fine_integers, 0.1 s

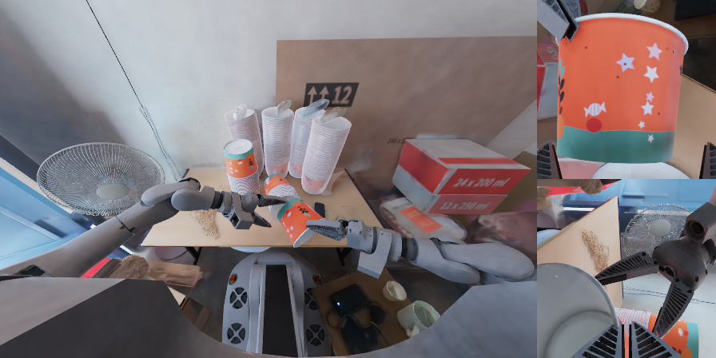R 174 -115 238, 42 87 -24, 4 25 97, 4. L 248 -2 199, 21 -79 -58, -32 50 -80, 119. Base. Camera -110 22 708, 74 2 -67, 1 -100 -1
17385,-11470,23847,4208,22122,16996,410,24824,-175,19881,-6119,26866,-14292,11902,0,0,0

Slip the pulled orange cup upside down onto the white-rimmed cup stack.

17394,-11469,23855,4208,22120,16997,89,24833,-347,20141,-6092,26840,-14365,11968,-16,-15,-1
